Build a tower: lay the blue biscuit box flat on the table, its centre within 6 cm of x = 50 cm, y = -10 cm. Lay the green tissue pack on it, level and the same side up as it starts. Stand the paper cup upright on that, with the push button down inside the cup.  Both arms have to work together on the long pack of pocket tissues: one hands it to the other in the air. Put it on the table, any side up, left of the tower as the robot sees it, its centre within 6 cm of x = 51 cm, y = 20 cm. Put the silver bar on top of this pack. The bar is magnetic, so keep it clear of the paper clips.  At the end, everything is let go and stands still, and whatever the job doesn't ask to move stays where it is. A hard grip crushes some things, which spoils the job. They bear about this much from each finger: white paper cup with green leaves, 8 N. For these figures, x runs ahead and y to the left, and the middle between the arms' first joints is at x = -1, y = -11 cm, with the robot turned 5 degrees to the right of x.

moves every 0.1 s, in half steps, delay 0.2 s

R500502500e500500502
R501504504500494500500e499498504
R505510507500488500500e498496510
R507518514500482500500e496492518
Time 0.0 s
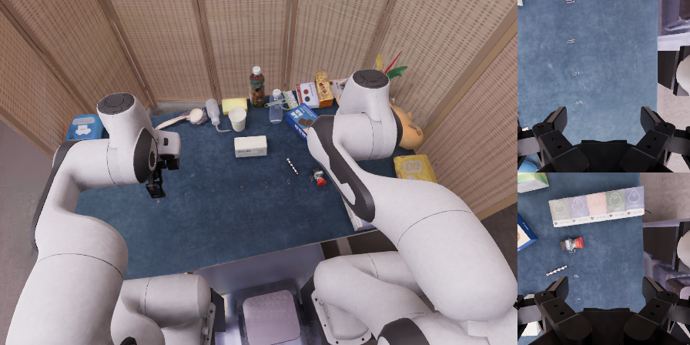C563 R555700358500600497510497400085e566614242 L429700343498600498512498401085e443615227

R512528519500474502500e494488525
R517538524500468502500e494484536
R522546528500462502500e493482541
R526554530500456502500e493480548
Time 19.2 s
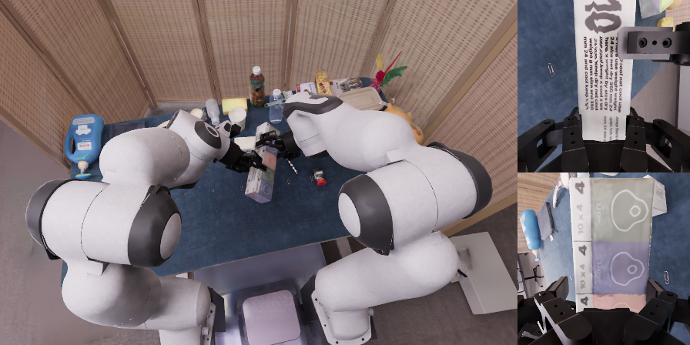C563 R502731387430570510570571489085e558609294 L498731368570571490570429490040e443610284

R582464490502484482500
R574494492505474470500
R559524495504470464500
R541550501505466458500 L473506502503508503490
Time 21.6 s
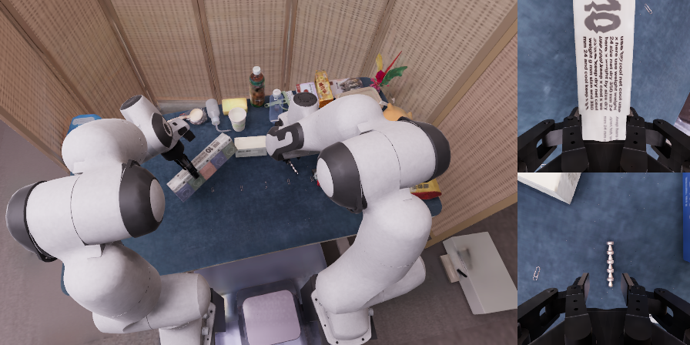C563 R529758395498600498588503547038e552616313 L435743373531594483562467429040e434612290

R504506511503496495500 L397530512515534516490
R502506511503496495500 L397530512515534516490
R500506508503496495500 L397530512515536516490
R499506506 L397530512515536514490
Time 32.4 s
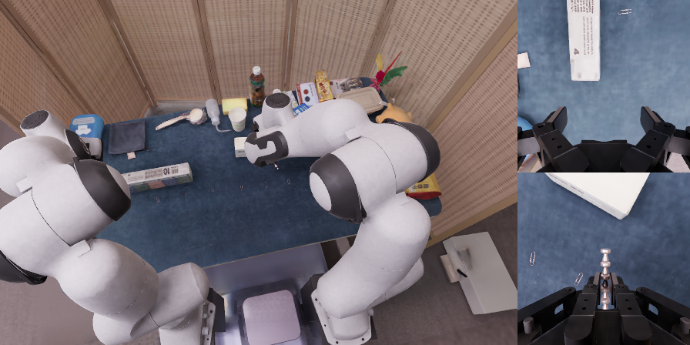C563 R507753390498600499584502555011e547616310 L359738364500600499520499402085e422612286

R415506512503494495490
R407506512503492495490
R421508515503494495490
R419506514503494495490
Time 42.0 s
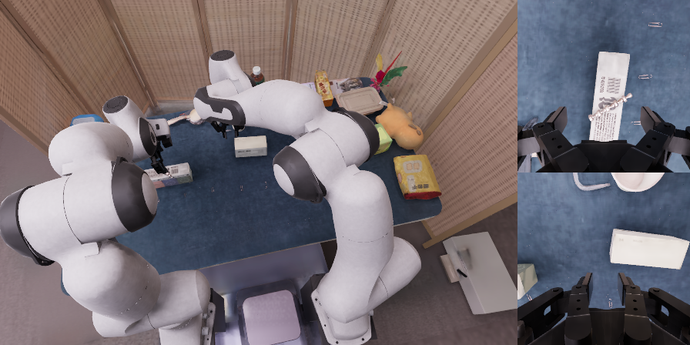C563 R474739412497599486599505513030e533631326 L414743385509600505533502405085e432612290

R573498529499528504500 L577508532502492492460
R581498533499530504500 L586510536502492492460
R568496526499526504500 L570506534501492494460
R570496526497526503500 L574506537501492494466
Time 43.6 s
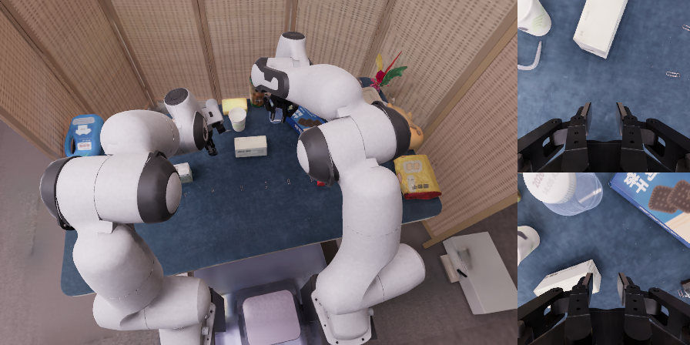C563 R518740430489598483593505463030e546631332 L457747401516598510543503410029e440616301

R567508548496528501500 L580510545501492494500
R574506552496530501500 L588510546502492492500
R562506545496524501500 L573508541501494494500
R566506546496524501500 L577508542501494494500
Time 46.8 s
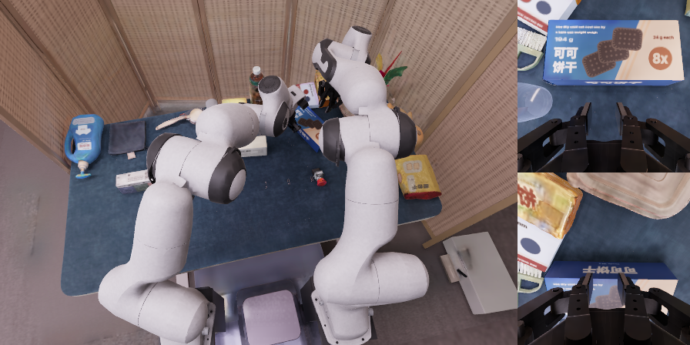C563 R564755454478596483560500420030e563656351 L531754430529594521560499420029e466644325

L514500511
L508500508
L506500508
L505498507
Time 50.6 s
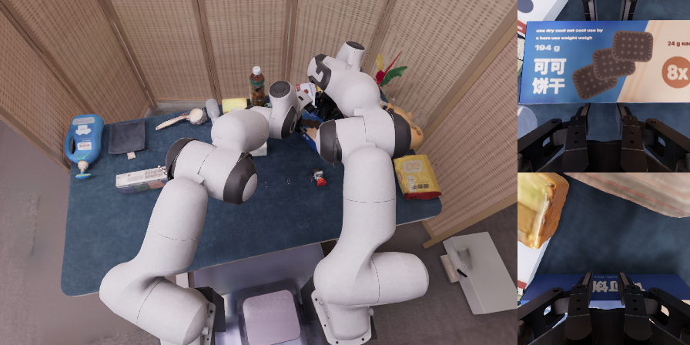C563 R562768451479596483559499419030e561658352 L537766435527594519559500420029e471656330

R491498494 L507502504
R491500496 L505502503
R491500496 L506500501
R491500496 L506500501
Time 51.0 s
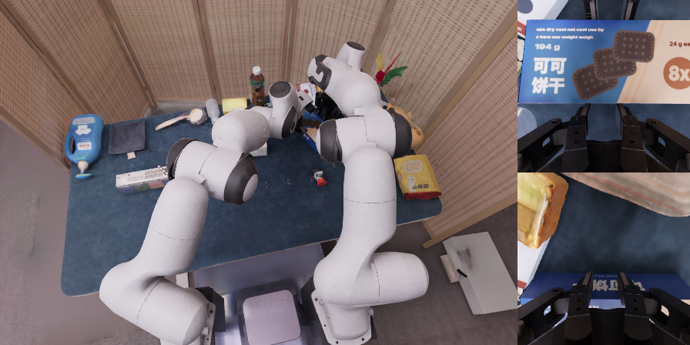C563 R562768451479596484559500419030e561658352 L537766435527594520559500420029e472657330

R491500496 L506500501
R491500496 L506500501
R491500496 L506500501
R491500496 L506500501
R491500496 L506500501
R491500496 L506500501
R491500496 L506500501
R496478491 L509478498
R499458487 L512458492
R511430470498496502500 L527428473500498500500
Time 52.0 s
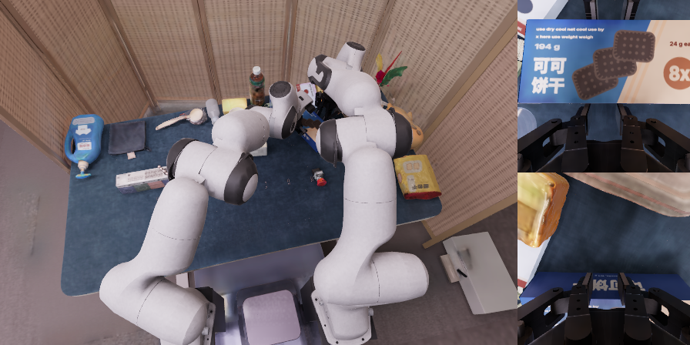C563 R562767451479596484559500419030e561656352 L537766435527594519559500420029e472656330

R523408452498494502500 L541400454502494500500
R532398429495490503500 L549378427502490500500
R535394409493486503500 L552366405500488500500
R520426420491488502500 L535392418500490498500
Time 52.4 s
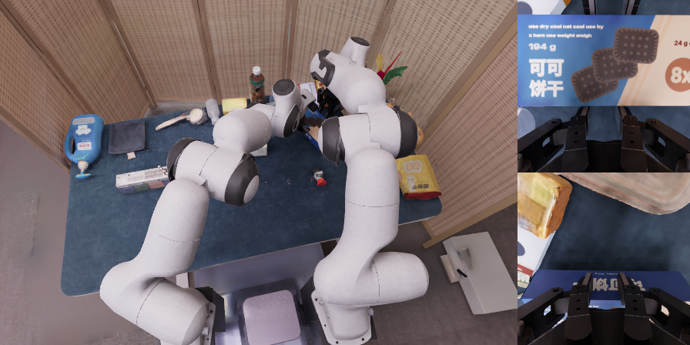C563 R565757449478597486561502421030e562649348 L541760432525595520561500421029e473653327

R481450422490484500500 L498412418500486500500
R444470428490480500500 L465430420500482500500
R427482432490478500500 L449442425500480500500
R413490439490476498500 L436450430502478500500
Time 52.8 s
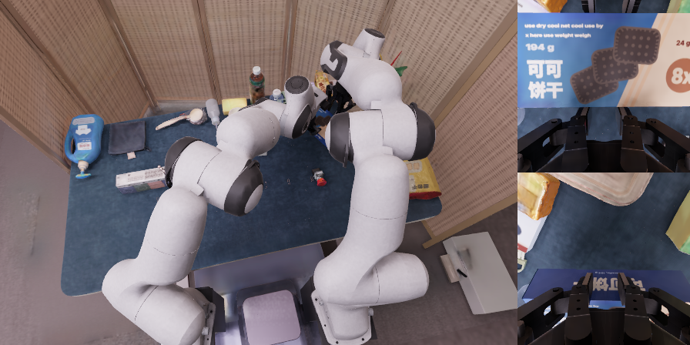C563 R567746440477596484566503425030e562639341 L545750422522596519566500425029e474642319

R408494446490476498500 L432452438504478499500
R409498451490478498500 L431454443505478497500
R408502453492478498500 L430456445507478495500
R408504455493478496500 L430456447507478495500
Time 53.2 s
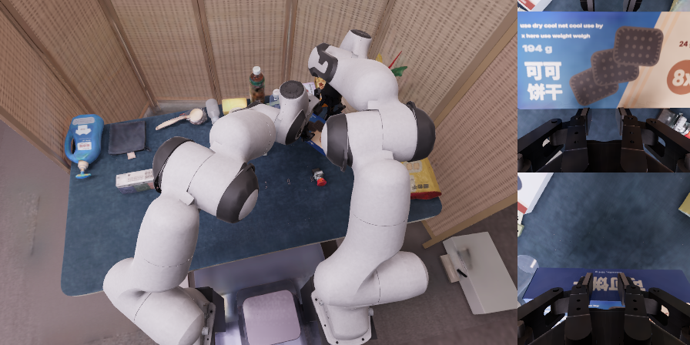C563 R554744434478595480574503433030e559634338 L534749414517597518574500433029e472634313

R410504455493478496500 L434454448507478495500
R410504455493476496500 L433454450507478495500
R409504457493476496500 L433454452507478495500
R411504457493478496500 L434454454509478496500
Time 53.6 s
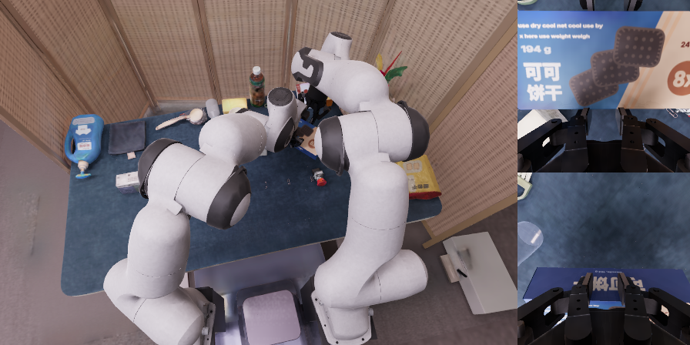C563 R540744430479595476581503441030e555633336 L522749407513598518581500442029e468628308

R411504457493478496500 L434454454509480496500
R412502455493478496500 L434454454510480494500
R414502456493478494500 L436454457508480494500
R412502455493478494500 L436454457508480494500
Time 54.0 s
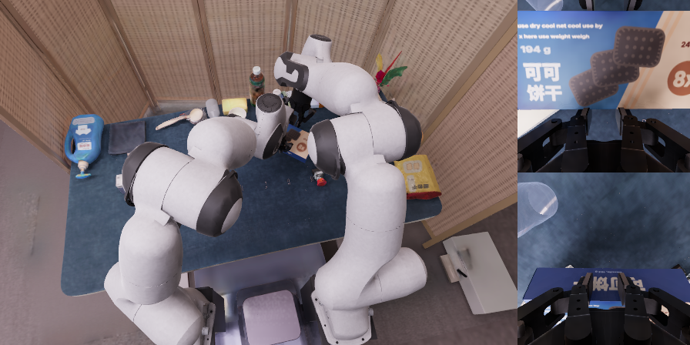C563 R526744425481595473587503451030e551632334 L511748400509598518587501451029e465622303

R412502455493478494500 L436454457508478494500
R412502455491478494500 L435456459510480494500
R414502456491478494500 L437458459510480494500
R414502456491478494500 L437458461510480494500
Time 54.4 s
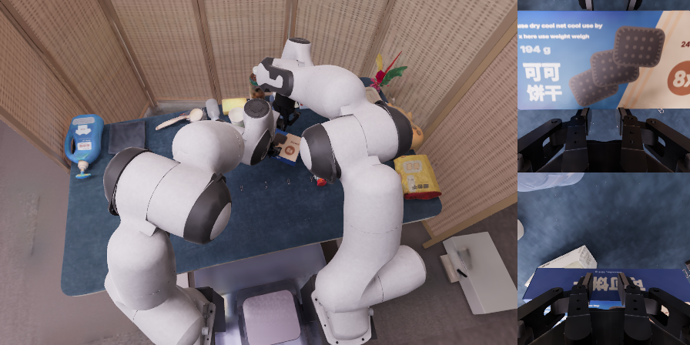C563 R512744420484594471592503461030e546632333 L499748394505599516592501462029e460618298

R413502458491478494500 L439458464510480494500
R413502460489478493500 L438458466510480494500
R412502462489478493500 L436460467510478492500
R410504461489478493500 L435462469510478492500
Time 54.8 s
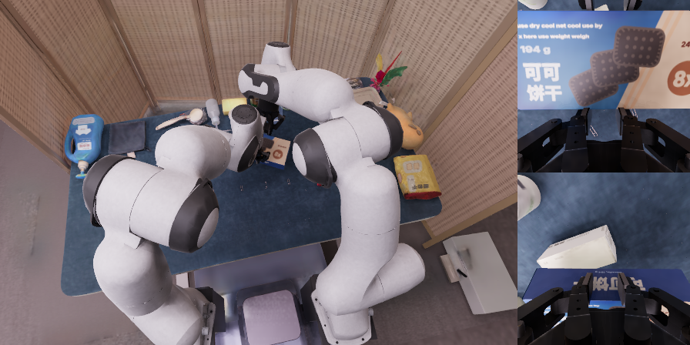C563 R498744415487594469596504471030e542632332 L488747387502599515596502472029e455614293

R410506461489478493500 L435464469510480492500
R410508463487478493500 L435464471510480494500
R410508463488478491500 L434466473510480494500
R410516463488478491500 L434472473508480492500
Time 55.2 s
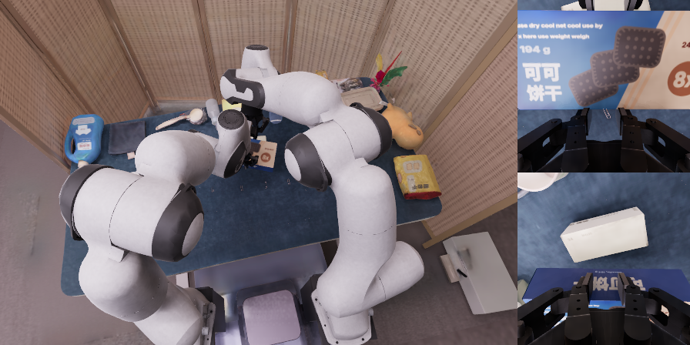C563 R484743410490594467598504482030e538634331 L478746381500599513598503483029e450612288

R410522463490478492500 L432480474508480492500
R414528464490480492500 L436484475508480494500
R423546468490484492500 L443504481510482494500
R438560474490486490500 L454518487510486494500
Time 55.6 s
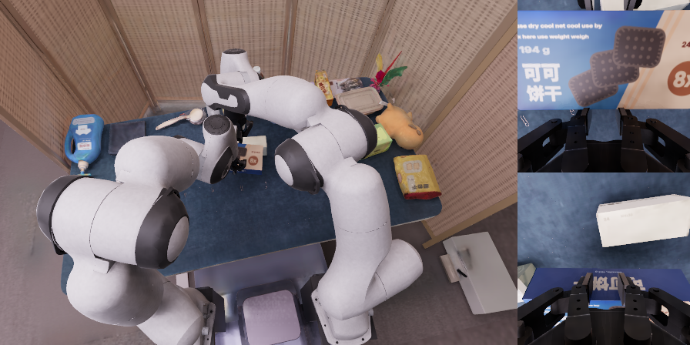C563 R470744405494594465600504494030e532637332 L467747375498599511600503494029e445610284

R459556483490490490500 L470516495512492492500
R477560491490494490500 L483524504512494492500
R490558498492498490500 L493526513514496493500
R496556501494498490500 L498528518512498494500
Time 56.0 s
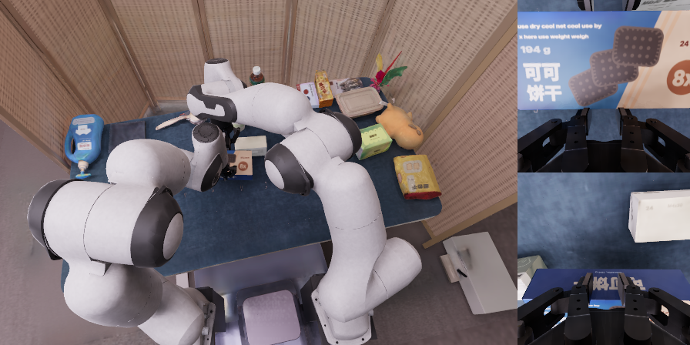C563 R462751400497593463600504500030e528642334 L461752371497599510600503500029e444610285

R497552503495500493500 L498526518512500494500
R499542504495500493500 L500516520512502494500
R501538504497500493500 L500510520512502494500
R501534506497500493500 L499506522512502494500
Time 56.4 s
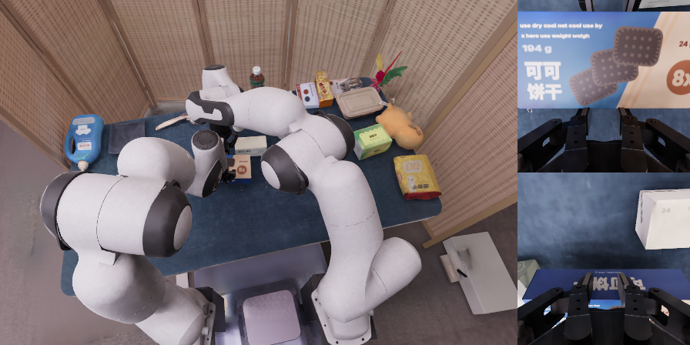C563 R461756400498592462600503501030e526646336 L460757370497599511600502502029e447612289

R501532506497500493500 L499506522512502494500
R501534506497500493500 L499506522512502494500
R501536506497500493500 L497506522511502496500
R501536506499500494500 L497504522511502496500
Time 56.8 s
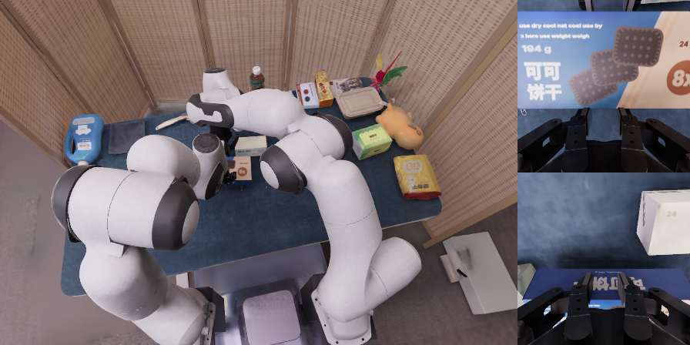C563 R461759400498592461600503501030e525647336 L461760370498599511600502502029e449613291

R500530508499500494500 L497498522511502496500
R500524508499500494500 L497492524512502494500
R500520508499500494500 L499488524510502494500
R500518508499500494500 L499484524510502494500
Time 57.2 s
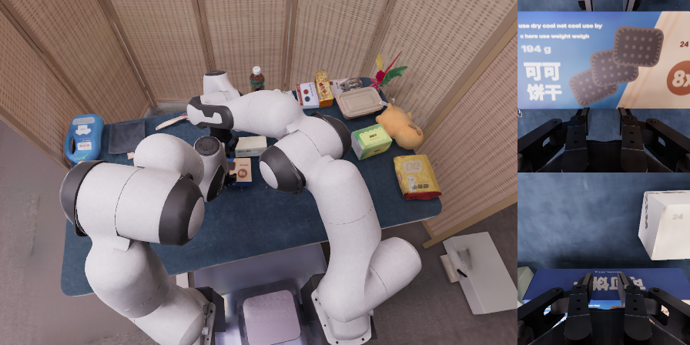C563 R461761399498592461600503501030e525648337 L460763370497599511600502502029e450614293

R500516508499500494500 L499484524511502496500
R500516508499500494500 L499484524511502496500
R500516508499500494500 L499484524511502496500
R500516508499500494500 L499482524511502496500
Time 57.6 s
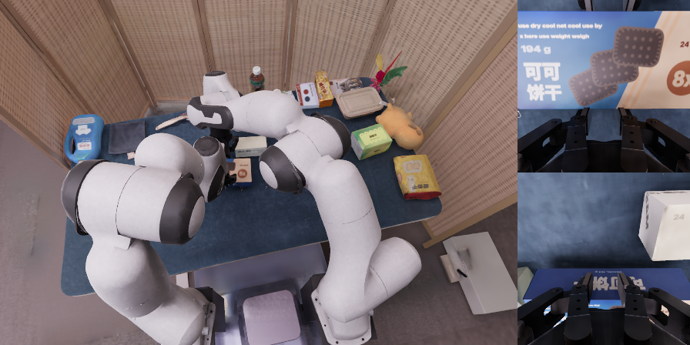C563 R461761400498592461600503501030e525649337 L460763370498599511600502502029e451614294

R502516509499500494500 L499482524511502496500
R502516509499500494500 L499482524511502496500
R502516509499500494500 L499482524511502496500
R502516509499500494500 L499482524511502496500
R502516509499500494500 L499482524511502496500
R498522518499498494500 L499484533513500497500
R496526526501496494500 L497484540517498496500
R495532532501494494500 L498486547519496496500
R494536534501494494500 L497488549521494497500
R496534528500494492500 L498486545517494498500
R496534526500496492500 L497488540517494498500
R499532522498496491500 L499490539515496497500
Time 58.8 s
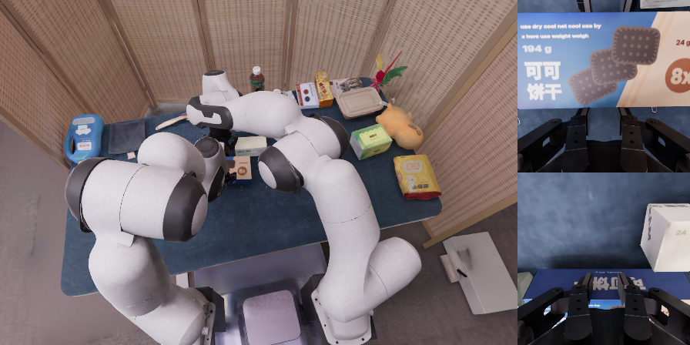C563 R460763403498593463600503504030e524651338 L460764373498599515600502504029e452615295

R501530521498496491500 L500492537515496497500
R502532517498496491500 L501496533513498497500
R505534513498498491500 L502500529513498497500
R506532510496498491500 L502500527511498496500
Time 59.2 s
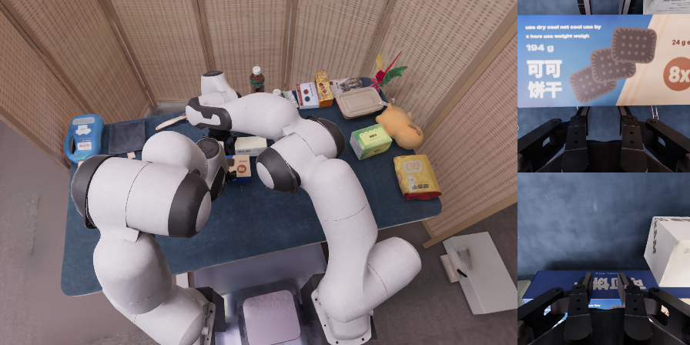C563 R459766405499593464600503506030e523655339 L460765375497598517600502506029e453616297

R506526508496500491500 L501496525511498496500
R508522508496500491500 L501492525511498496500
R508522508497500493500 L501488525511500496500
R508522508497500493500 L501488525511500496500
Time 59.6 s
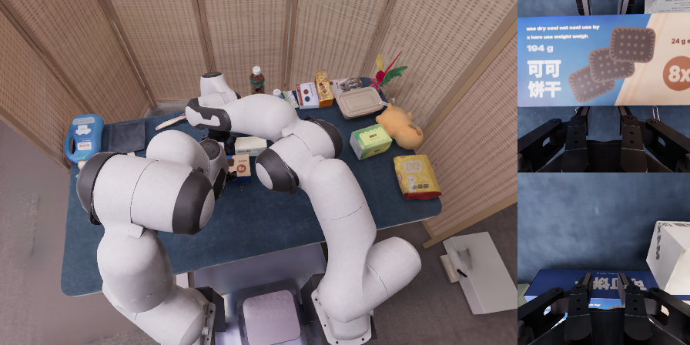C563 R459767405500593463600503506030e523656340 L460766375497598518600502506029e454617299

R508522508497500493500 L501488525511500496500
R508522508498500491500 L501488525511500496500
R508522508498500491500 L501488525511500496500
R508522508498500491500 L501488525511500496500
R508522508498500491500 L501488525509500496500
R508522508498500491500 L499488524509500496500
R508522508498500491500 L499488524509500496500
R508522508498500491500 L499488524511500498500
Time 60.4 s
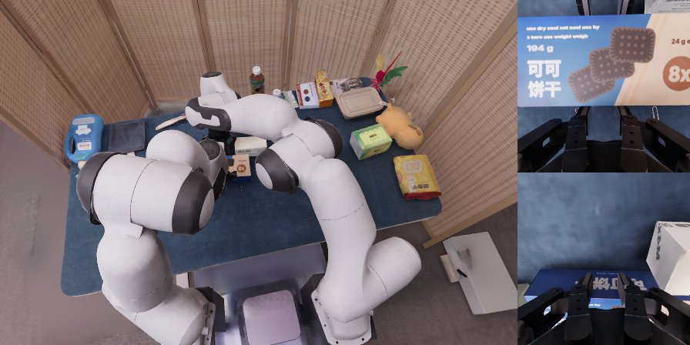C563 R459767405500593463600503506030e523656340 L460766376497598518600501507029e453617299

R508522508498500491500 L499488524511500498500
R508518520498500491500 L501488515511500498500
R507516530498500491500 L501488506511500498500
R507512541497500493500 L501488496511500498500
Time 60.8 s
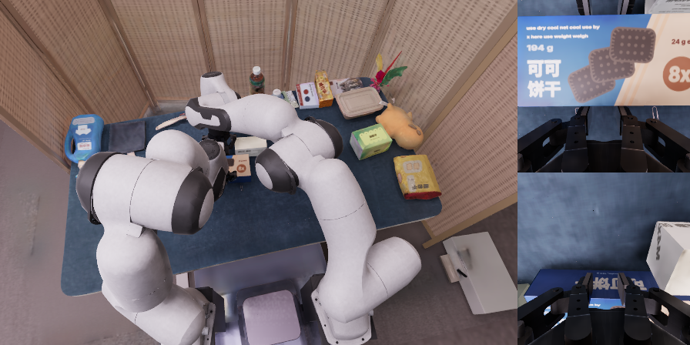C563 R459767405500593463600503506030e522657340 L460766376497598518600501507029e454617299

R507506549497500493500 L501488486509500498500
R507480549499502494500 L499474477507500497500
R509456549501502494500 L496464470507500497500
R520430550504504493500 L495440466
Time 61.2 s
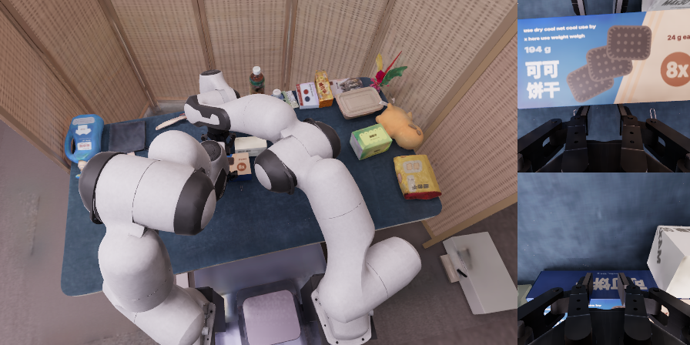C563 R458766407500592461600503507030e522659341 L461766376497598520600502506029e454616298

R530412548504506493500 L495418460
R562432545506514491500 L505418458500500492500
R592456547508520492500 L515428452496502489500
R621482546508526490500 L522444448494504488500
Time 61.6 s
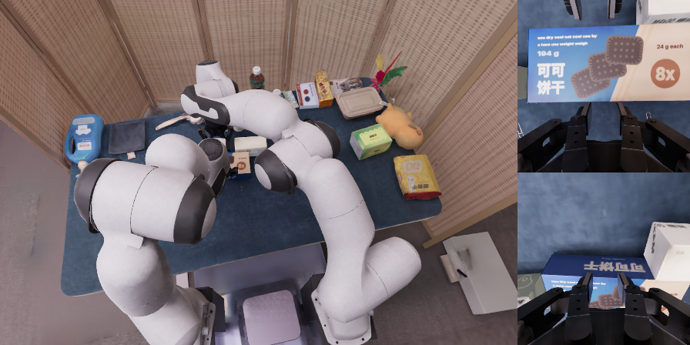C563 R457755409500592461600503508030e523657341 L461757379495597525600504505029e453614292

R610500539506524491500 L517468444494504490500
R611506535508526492500 L531488452494508490500
R608506530508526492500 L548502460494514490500
R612502529510528492500 L563510467494518490500
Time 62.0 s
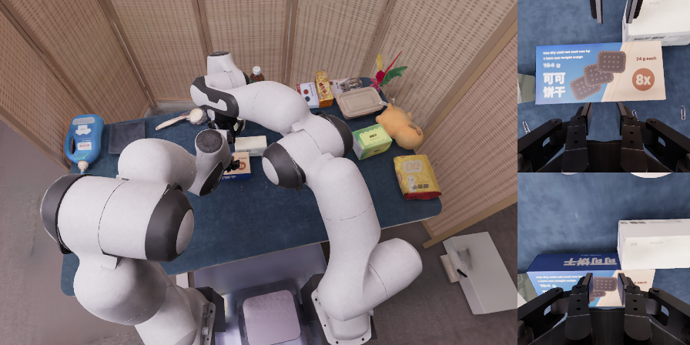C563 R470752411500592462600500500030e528650340 L465748380498596527600501503029e448611286

R594498529510524494500 L552512471494516492500
R598496530510526494500 L551512481495518493500
R602494531510526494500 L550514489497520493500
R611496533512528494500 L555514494497522493500
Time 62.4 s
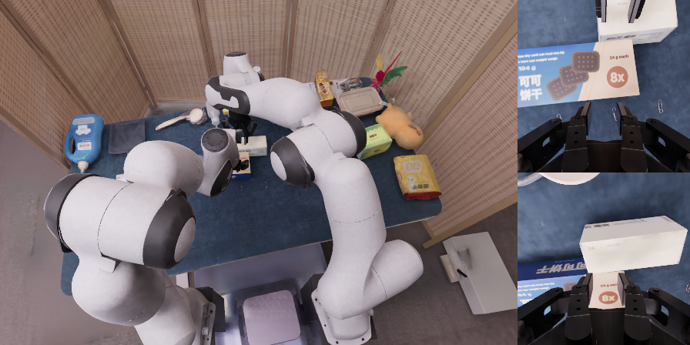C563 R481753412498593463600498492030e533644338 L475747380504596526600497495029e449611285

R593498533509524496500 L537516492497518495500
R597496532510526494500 L536518496499518496500
R599496533510526494500 L537516498499520496500
R609496535512528494500 L545514502499522496500
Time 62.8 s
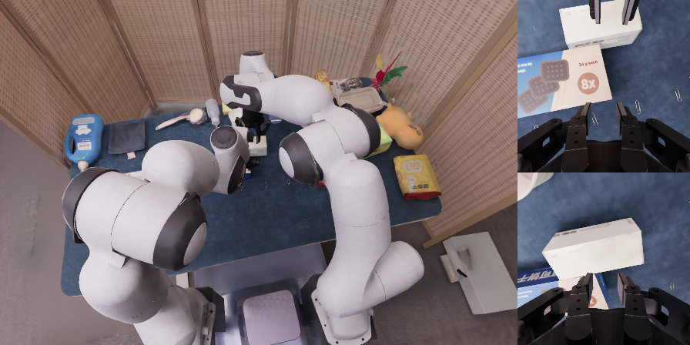C563 R493752413496594465598497483030e538639336 L486747382510596526599493486029e454612287

R589496534510524494500 L531514499498516498500
R595496534510524494500 L533514499499516496500
R598496537512526494500 L536514502499518496500
R607496536512528494500 L546512504499522494500
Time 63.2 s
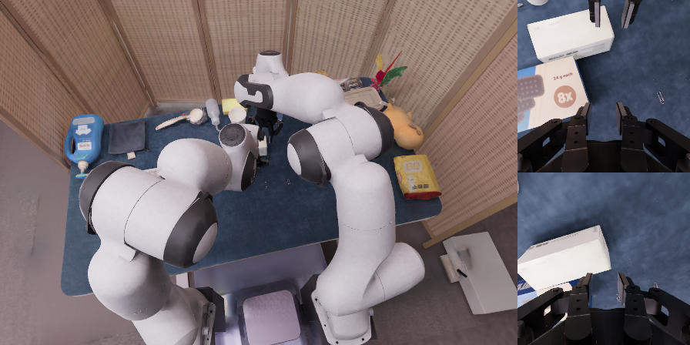C563 R505752414495594467596496474030e542635334 L495747384515595526597492477029e458614290

R591496535509524496500 L531512501497518495500
R595496534510524494500 L533512501497518495500
R598494537510524494500 L536512504497518495500
R606496538512526494500 L545510508499522496500
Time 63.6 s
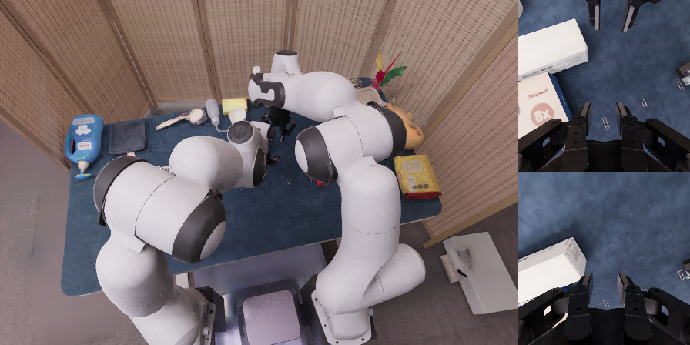C563 R517751415493595469594496465030e546632333 L504747387520595526594489468029e461616292

R588496536510522494500 L532510503499516496500
R594496536510524494500 L536512504499518496500
R598494537510524494500 L538512504497518495500
R608494539512528494500 L545510508497522493500
